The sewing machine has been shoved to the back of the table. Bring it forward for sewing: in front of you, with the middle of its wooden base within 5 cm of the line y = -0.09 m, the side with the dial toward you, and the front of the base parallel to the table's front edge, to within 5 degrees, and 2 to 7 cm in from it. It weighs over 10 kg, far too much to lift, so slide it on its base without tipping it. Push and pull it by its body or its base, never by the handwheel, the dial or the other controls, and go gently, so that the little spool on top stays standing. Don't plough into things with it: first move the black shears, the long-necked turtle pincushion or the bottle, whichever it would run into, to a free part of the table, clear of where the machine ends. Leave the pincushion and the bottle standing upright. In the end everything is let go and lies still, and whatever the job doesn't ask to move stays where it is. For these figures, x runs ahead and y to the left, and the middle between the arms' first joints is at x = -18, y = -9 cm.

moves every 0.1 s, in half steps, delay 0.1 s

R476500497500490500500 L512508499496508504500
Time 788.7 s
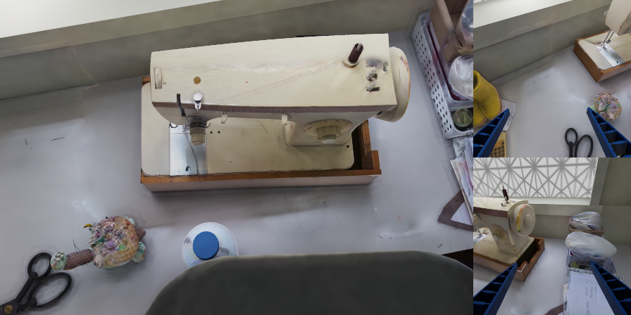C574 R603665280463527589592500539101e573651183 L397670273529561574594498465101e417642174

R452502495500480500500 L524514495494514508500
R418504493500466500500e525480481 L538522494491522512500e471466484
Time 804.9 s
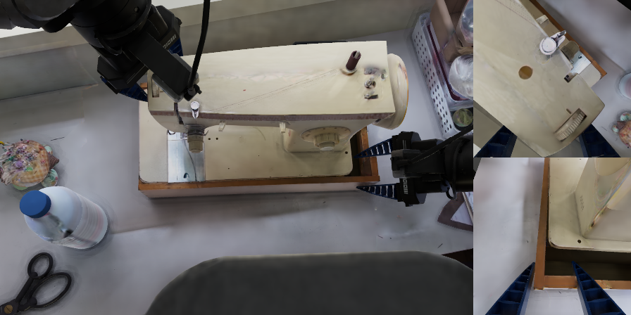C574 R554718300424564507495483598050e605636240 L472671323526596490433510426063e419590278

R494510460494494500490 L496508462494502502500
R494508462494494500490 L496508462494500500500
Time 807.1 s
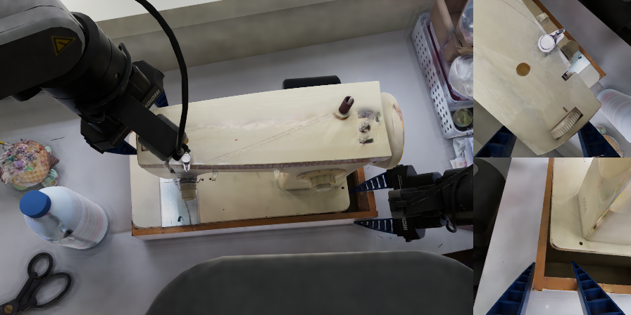C574 R551718284423564501487483598050e609634230 L468671304527596492440510421064e405583268

R496506460494492502490 L496506458494502502500
R496506462494494502490 L496506460492500500500
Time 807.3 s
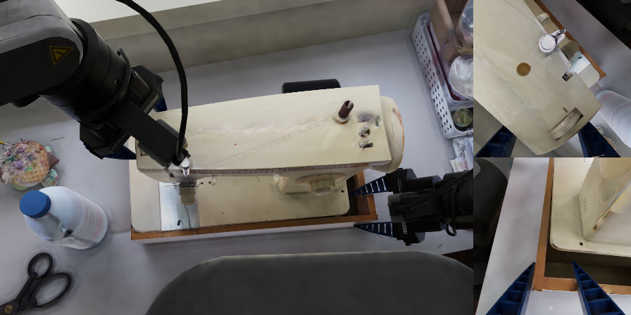C574 R551718283423564500486483598050e610634229 L468671302526596492440510421064e404582267

R496506462494494500490 L496506460492500500500
R496506462496494500490 L498506464494500502500
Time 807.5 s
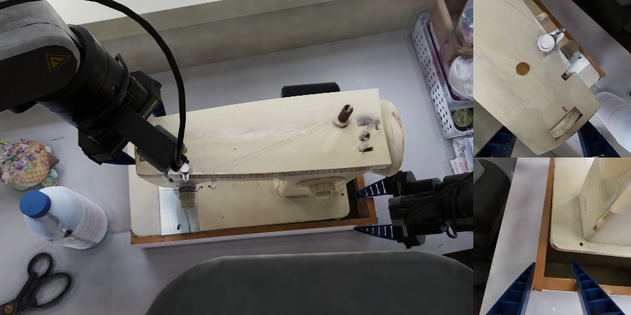C574 R551718282423564499485483597049e610634228 L468671301527596492440510420063e403582267

R496506464496494500490 L498506464494502502500
R496508464496496502490 L498506464494502500500
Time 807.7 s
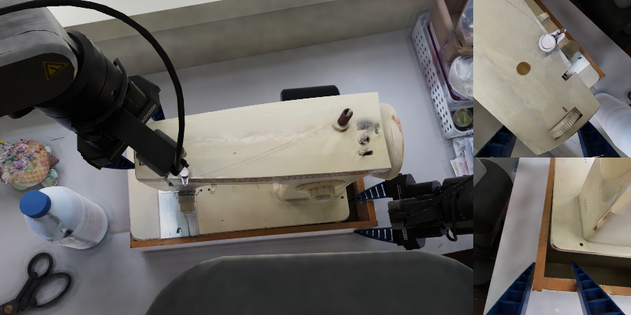C574 R551718280423564499485483597049e610634227 L467671299527596492441510420063e402582266

R496508464494496502490 L498506464494502500500
R498508466494496500490 L498506468494502502500
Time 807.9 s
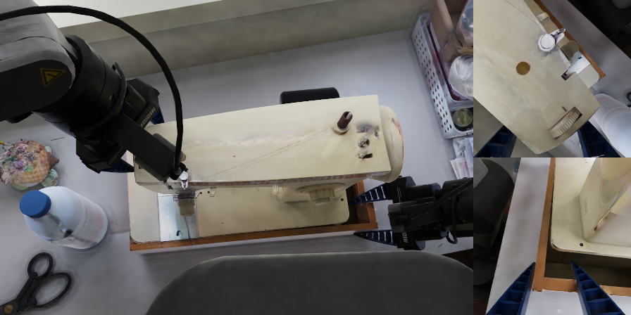C574 R551718279423564499484483597049e611634227 L467671298527596492441510420063e401581265

R498506466494494500490 L498506466494502502500
R498506464494494500490 L498506466494502502500
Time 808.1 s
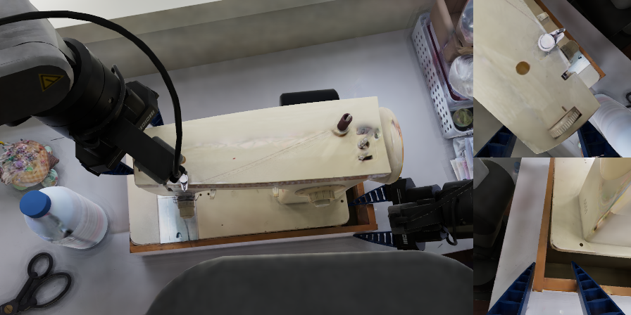C574 R551718279423564499484483597049e611633226 L467671297527596493442510419063e401581265

R498506462494494500490 L498506464492502502500
R498508464494494500490 L498506468492502500500
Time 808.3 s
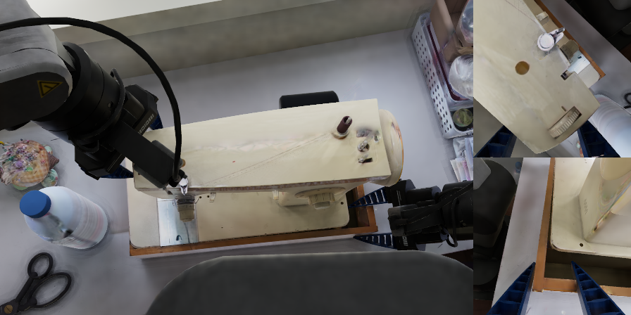C574 R551718278423564498484483597049e611633226 L467671296527596493442510419063e400581264

R496508464496496500490 L498506466494500500500
R496506464496496500490 L498506466494500502500
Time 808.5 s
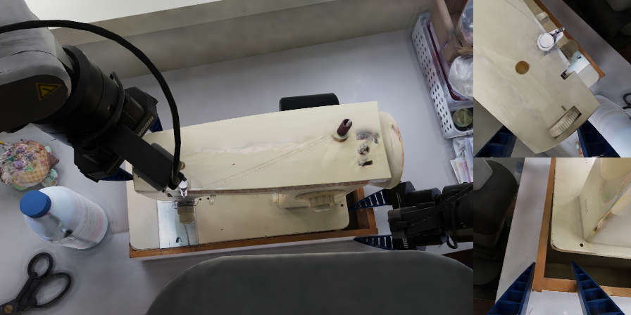C574 R550718277423564498483483597049e611633225 L467671295527596493442510419063e400581264

R496506464494494502490 L498506464494502502500
R498506466494494502490 L498506468494502502500e492510496
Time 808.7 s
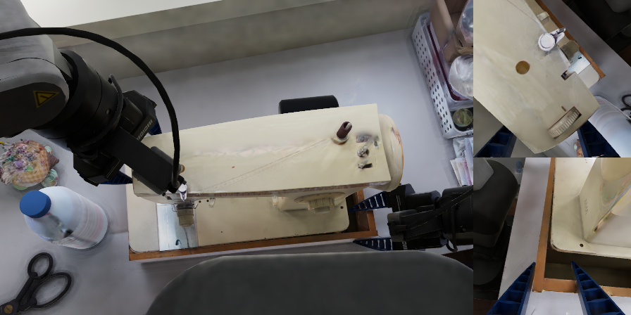C574 R550718276423564498483483597049e612633225 L467671294527596493443510419063e400581263

R496506466494494502490 L498506468494502500500
R496506468494494500490 L498506466492500500500
